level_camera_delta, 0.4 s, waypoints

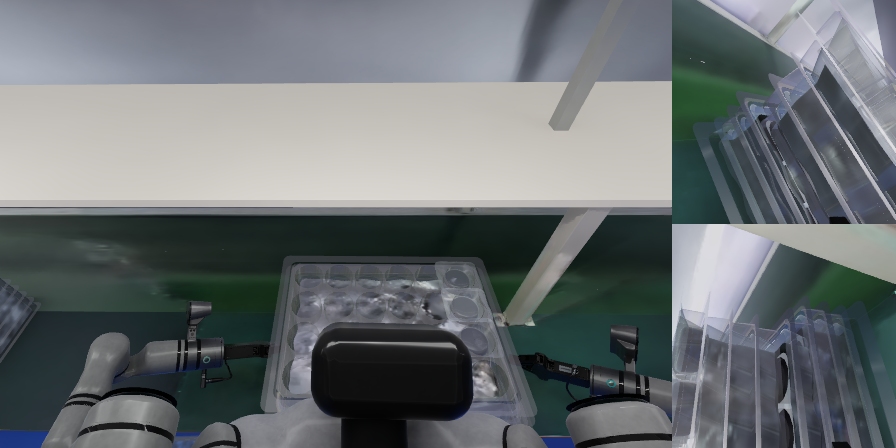R 386 740 284, -77 45 45, 48 88 -6, 0. L -117 704 302, 88 40 25, 47 -77 -44, 0. Camera 838, -1 72 69, 100 1 0

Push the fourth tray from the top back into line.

R500500500 L520498493499502498500
